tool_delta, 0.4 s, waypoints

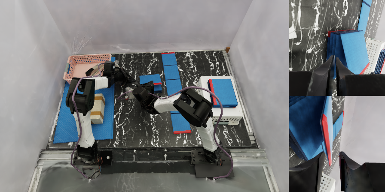R -4 862 602, -5 37 93, -3 -93 37, 28. L -116 900 672, 61 56 55, 59 -79 16, 0. Camera 960, -4 85 52, 100 5 0

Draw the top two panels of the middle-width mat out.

R501494509501502500501 L500500500500500499500
